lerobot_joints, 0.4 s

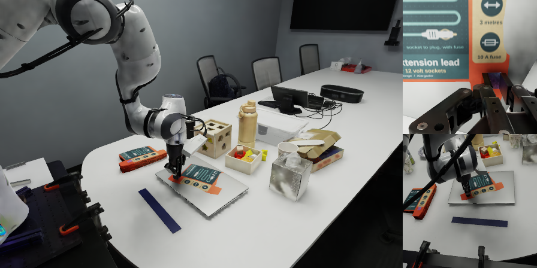R joints -17 50 15 -115 -35 161 -88, 556 29 46, 0 3 -100, -92 -39 -1, 18. Camera 123 -661 629, 57 69 -44, 77 -64 -2
{"j1.pos": -17.4, "j2.pos": 50.1, "j3.pos": 15.3, "j4.pos": -115.2, "j5.pos": -34.6, "j6.pos": 161.0, "j7.pos": -88.4, "grip.pos": 20}

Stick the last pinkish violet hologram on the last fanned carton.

{"j1.pos": -16.0, "j2.pos": 50.4, "j3.pos": 14.0, "j4.pos": -114.4, "j5.pos": -35.4, "j6.pos": 161.4, "j7.pos": -87.6, "grip.pos": 0}
